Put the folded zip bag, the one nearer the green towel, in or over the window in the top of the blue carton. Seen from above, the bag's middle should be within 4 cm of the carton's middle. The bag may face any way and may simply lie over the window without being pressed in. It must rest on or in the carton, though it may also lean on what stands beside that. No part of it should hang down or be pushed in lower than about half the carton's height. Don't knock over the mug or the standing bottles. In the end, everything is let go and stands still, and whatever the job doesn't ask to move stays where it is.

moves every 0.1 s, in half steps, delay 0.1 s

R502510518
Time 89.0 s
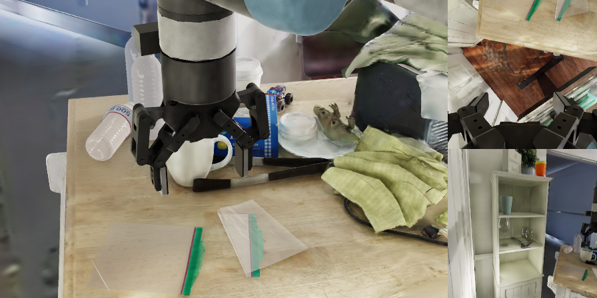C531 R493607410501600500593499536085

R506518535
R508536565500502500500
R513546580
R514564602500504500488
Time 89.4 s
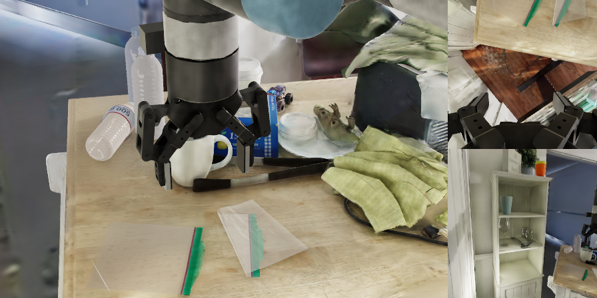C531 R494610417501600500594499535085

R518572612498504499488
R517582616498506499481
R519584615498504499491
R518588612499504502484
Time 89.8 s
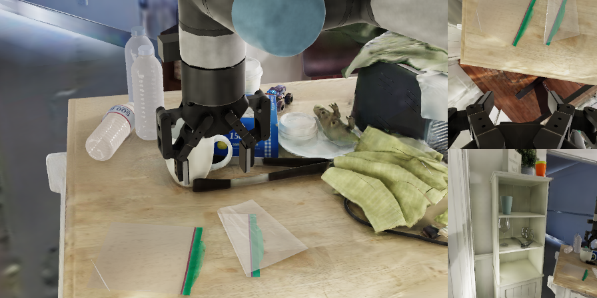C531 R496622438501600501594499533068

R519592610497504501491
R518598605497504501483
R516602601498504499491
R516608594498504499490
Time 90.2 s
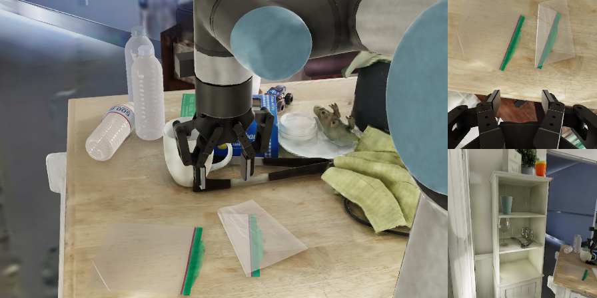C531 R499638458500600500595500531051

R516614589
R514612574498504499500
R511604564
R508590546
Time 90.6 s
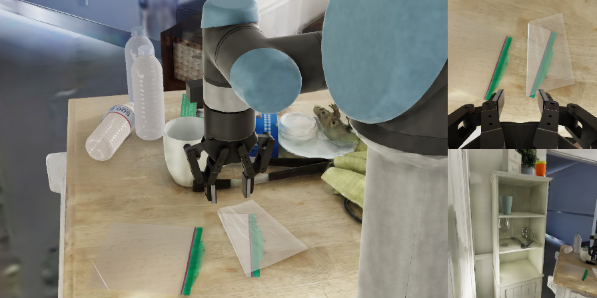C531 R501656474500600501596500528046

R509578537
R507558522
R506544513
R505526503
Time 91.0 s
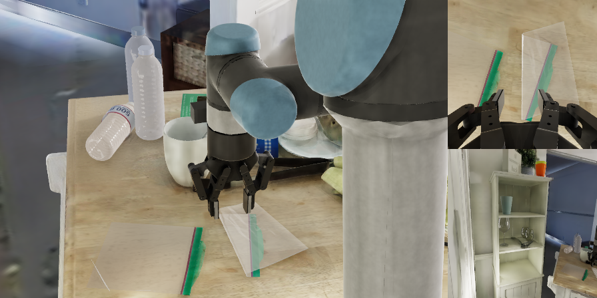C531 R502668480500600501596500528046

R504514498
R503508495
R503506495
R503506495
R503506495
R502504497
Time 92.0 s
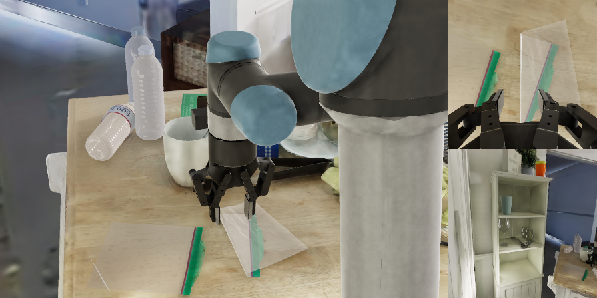C531 R502670480500600500596500528046

hold
R502510501
R503522502
R503538502499502502500
R503546502
R503544502
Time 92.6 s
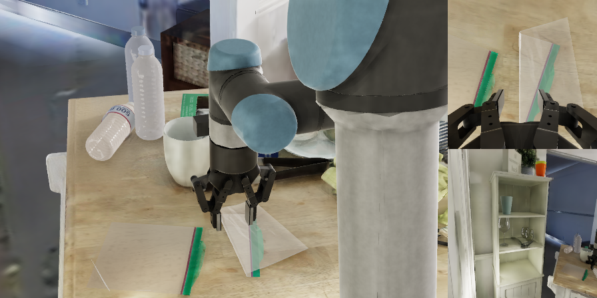C531 R503675481500600500596500528046

R502540501
R502530501
R499526502
R499514502
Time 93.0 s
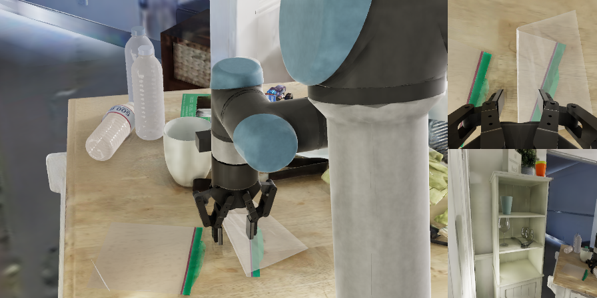C531 R503682481500600499596500527046

R499510502
R500504500500500500460
R500502500500500500460
R498498499500500500460
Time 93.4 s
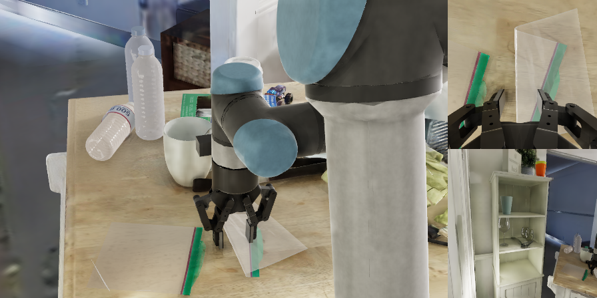C531 R504683481500600500596500527036

R500494500499500502472
R498496499499500502485
R498494499500500500489
R498494499500500500489
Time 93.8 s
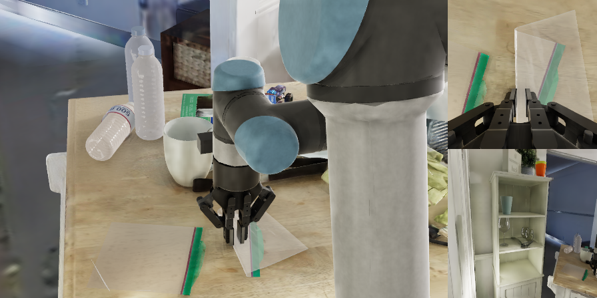C531 R504682481500600499596501527011

R497496501500500500489
R497496501
R497496501
R497496501
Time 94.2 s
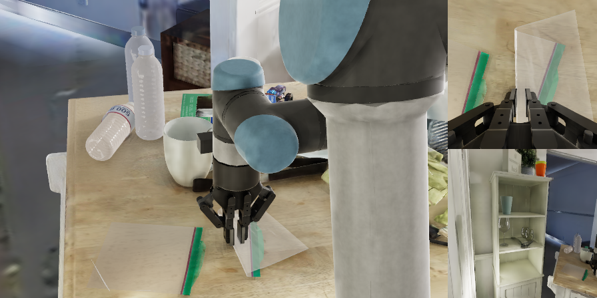C531 R504682481500600499596500527011

hold
R499478502
R499458502
R499424502
R499406502
R498378503
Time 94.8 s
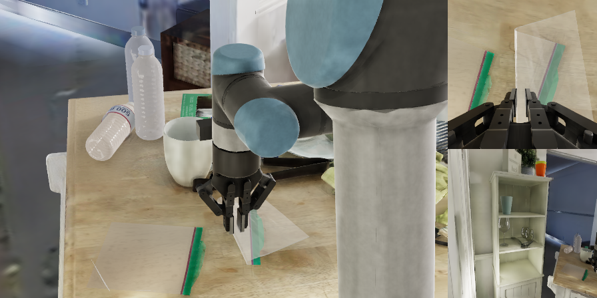C531 R504673481500600499596500527011

R498366506
R499358516502496501490
R499362528
R497400570502478501490
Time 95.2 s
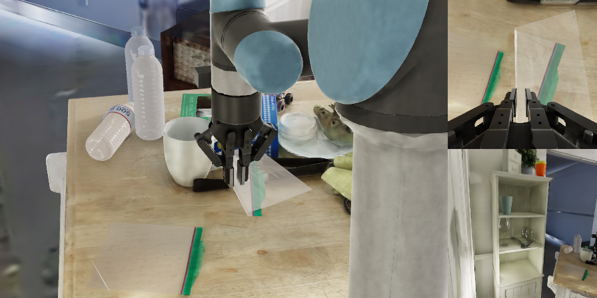C531 R504650483500600499596501528011

R496434609502464501490
R496476638500450500490
R497488641500452500490
R497504641500450500490
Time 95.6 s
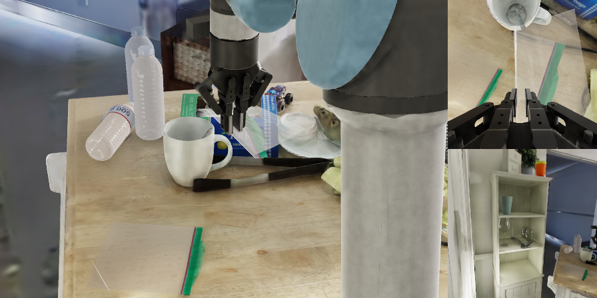C531 R502638501499600500587501549011

R497508644500452500490
R497516641500450500490
R497522641500452500490
R498528628500454500490
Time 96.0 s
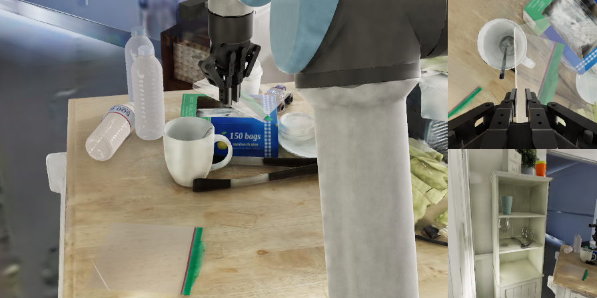C531 R501639527499600500568500573011

R497534618500460500490
R499538593498476499490
R500538577500490500490
R501530550
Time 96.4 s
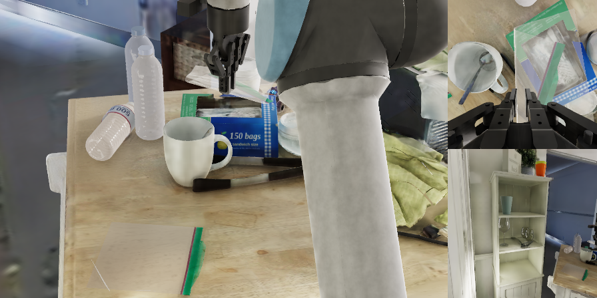C531 R501644547499600500551500586011

R502526537
R502516518
R503512509
R502506501
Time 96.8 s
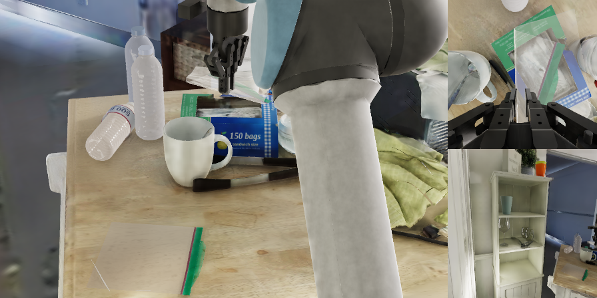C531 R500648553499600501551500586011

R502506501
R502506501
R502504501
hold
hold
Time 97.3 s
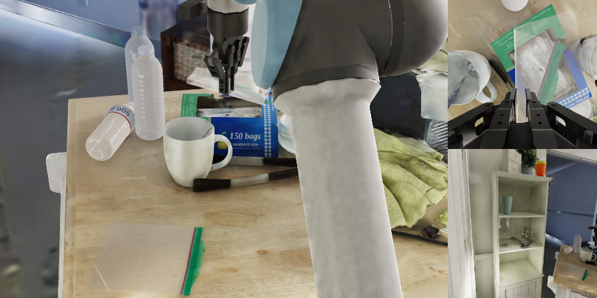C531 R501648553499600500551500586011

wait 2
R501516503498498499490
R498530506
R498548506
R498552506500498500490
R498550503
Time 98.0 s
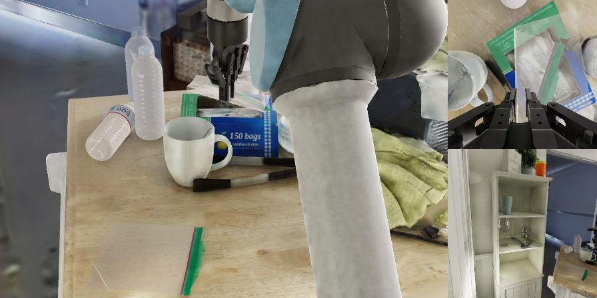C531 R501654554500600500550501586011

R499542502
R498528499
R498520499
R498508499
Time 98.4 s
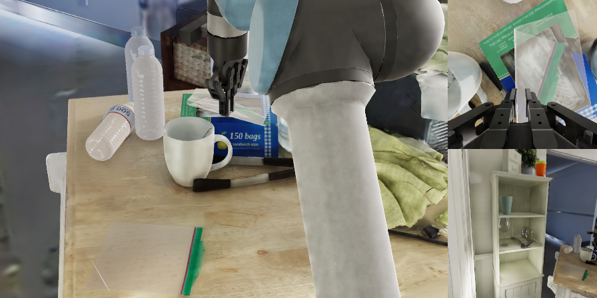C531 R501661554500600500550501587011

R498506499
hold
hold
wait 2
R498500499501500498514
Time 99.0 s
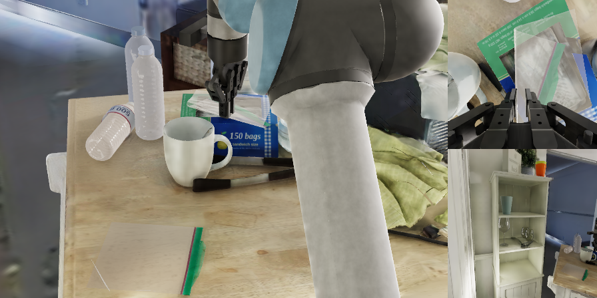C531 R501661554500600499550501587011

R498498499501500498514
R498496499500500500514
R500496500500500500505
R500488500
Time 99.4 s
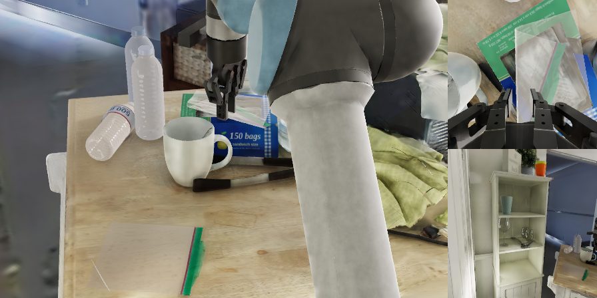C531 R500662554500600500550500587025

R502480501
R501456498
R502434497
R505410489500500500526
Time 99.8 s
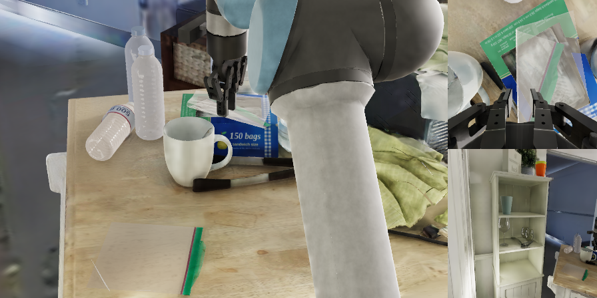C531 R501658554500600499550501587025

R506398483500500500526
R512402474502500501540
R515414469503500499540
R514436471503500499534
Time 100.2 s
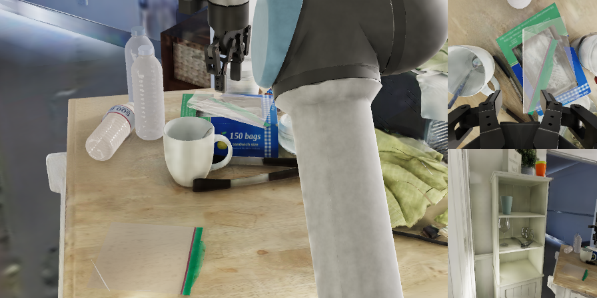C531 R502643550500600499550501587058

R512450474500500500521
R507474485500500500509
R504484493
R503494499
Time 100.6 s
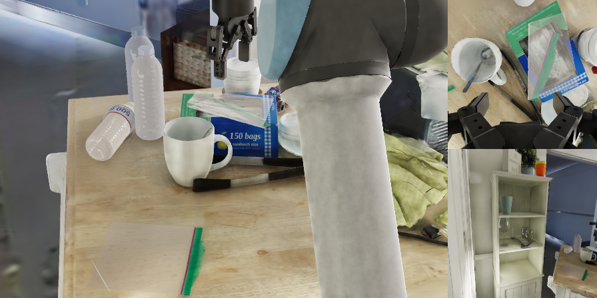C531 R503636546500600499550501587085

R503492499
R503494499
R502492501
R502494501
R500496500
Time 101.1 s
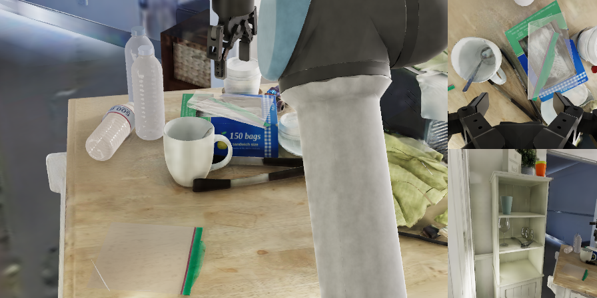C531 R503636546500600499550501587085

hold
hold
hold
hold
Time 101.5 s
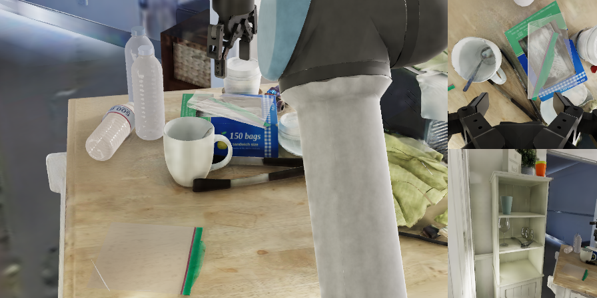C531 R503636546500600499550500587085

hold
hold
hold
hold
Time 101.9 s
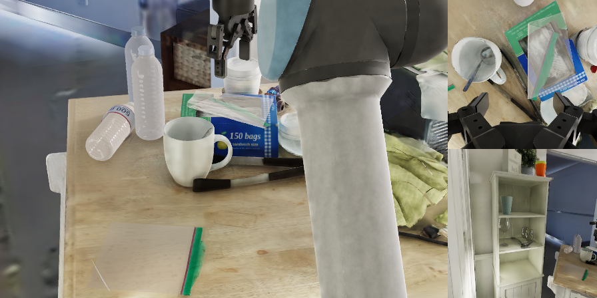C531 R503636546500600499550500587085

hold
hold
hold
hold
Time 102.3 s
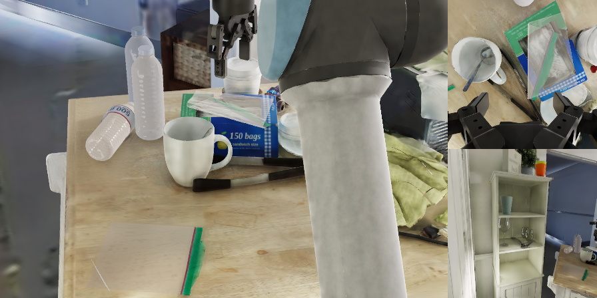C531 R503635546500600499550500587085

done
